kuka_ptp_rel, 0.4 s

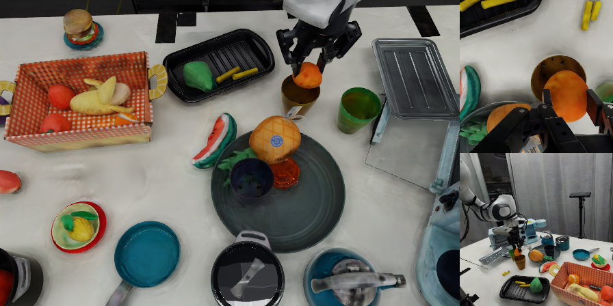R joints 8 16 3 -126 -1 142 3, 543 99 142, -2 0 -100, -14 99 0, 41. Camera 954 -43 617, -45 0 -89, 0 100 -1

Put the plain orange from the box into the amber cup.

PTP_REL {A1 0.05, A2 2.44, A3 -0.01, A4 0.16, A5 -0.26, A6 2.27, A7 0.25}
GRIP(1.1)
